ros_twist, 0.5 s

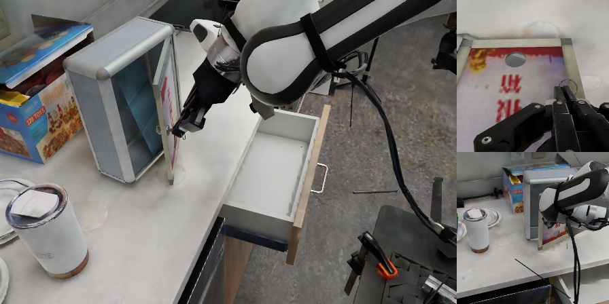R 700 117 337, 45 32 -84, -57 82 1, 6. Camera 290 518 808, 43 -59 -68, -81 -59 0

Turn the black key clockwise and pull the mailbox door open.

twist: {linear: {x: -0.015, y: -0.019, z: 0.000}, angular: {x: -0.01, y: 0.00, z: 0.17}}
gripper: {position: 0.000}
